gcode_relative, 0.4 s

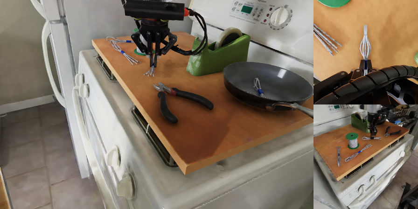R 559 88 86, 1 0 -100, 69 -73 1, 8. Camera 175 -368 336, 55 62 -56, 77 -64 5

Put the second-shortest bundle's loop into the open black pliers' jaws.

G91 G1 X-4.5 Y-0.9 Z5.4 A-0.1 B0.2 C-17.0 S0.0
